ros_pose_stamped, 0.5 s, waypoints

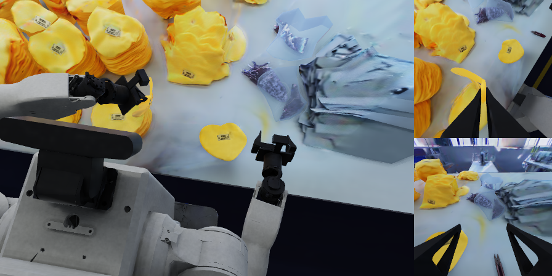R 397 -375 193, 93 -3 -37, -3 -100 0, 89. L 437 71 265, 34 -46 -82, -81 -58 -1, 9. Camera 60 -192 1167, 29 4 -96, 15 -99 0
right_pose: {position: {x: 0.3974, y: -0.3748, z: 0.1927}, orientation: {x: 0.826, y: -0.014, z: 0.563, w: 0.010}}
right_gripper: {position: 0.0888}
left_pose: {position: {x: 0.4374, y: 0.0713, z: 0.2646}, orientation: {x: 0.848, y: -0.436, z: 0.272, w: 0.133}}
left_gripper: {position: 0.0085}

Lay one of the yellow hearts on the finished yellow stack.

left_pose: {position: {x: 0.3832, y: 0.2193, z: 0.1875}, orientation: {x: 0.926, y: -0.272, z: 0.252, w: 0.075}}
left_gripper: {position: 0.0000}
